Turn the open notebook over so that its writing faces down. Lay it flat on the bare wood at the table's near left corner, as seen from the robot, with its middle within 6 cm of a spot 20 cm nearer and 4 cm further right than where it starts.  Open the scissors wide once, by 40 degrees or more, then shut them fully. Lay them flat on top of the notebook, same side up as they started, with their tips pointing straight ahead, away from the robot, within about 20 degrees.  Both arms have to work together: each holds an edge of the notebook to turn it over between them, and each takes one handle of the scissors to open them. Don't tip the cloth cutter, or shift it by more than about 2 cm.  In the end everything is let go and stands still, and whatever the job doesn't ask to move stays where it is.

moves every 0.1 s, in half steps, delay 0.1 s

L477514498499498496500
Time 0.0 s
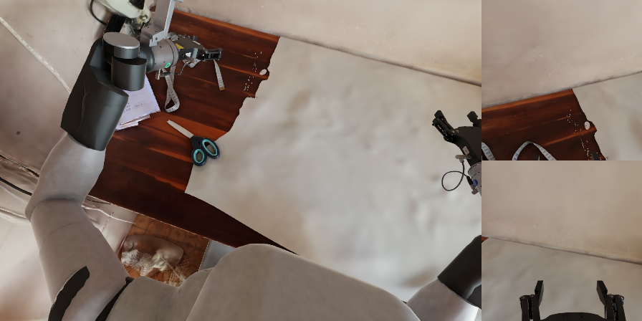C569 R626639333503525597600502497071e587663210 L478638383548556567582498443071e407634276

L453526495498494492500
L436538493496492495500
L438538493496494495500e452470456
L438538493496492495500e454466457
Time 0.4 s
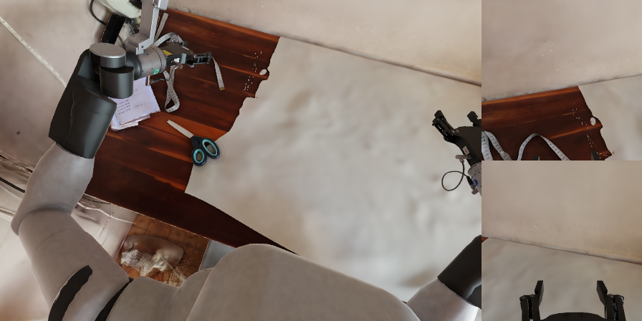C569 R626639333503525597600502497071e587663210 L470642382548554569584494446071e402633270

L432540495496492499500
L438540493496492499500
L436536493496490499500
L437536491495492497500
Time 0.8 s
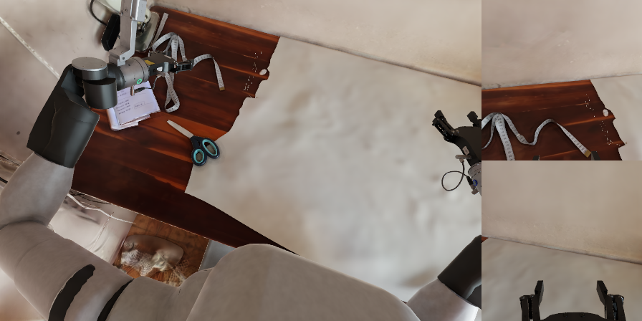C569 R626639333503525597600502497071e587663210 L457649381546554570587491451071e396629262

L436534493496492499500
L436534493494490502500
L438532493494490502500
L436532493497490503500
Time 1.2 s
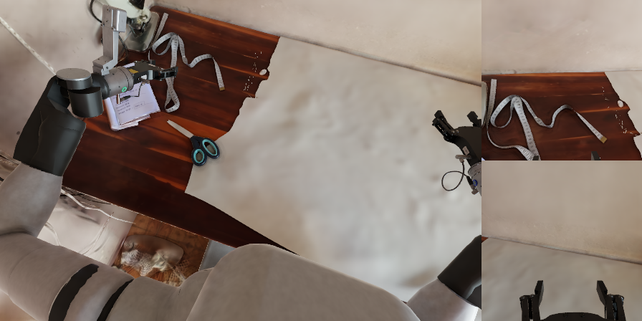C569 R626639333503525597600502497071e587663210 L445655380542556571589489457071e393628256

L436532493497490503500
L437532491495490504500
L437530491495490504500
L438530493495488505500
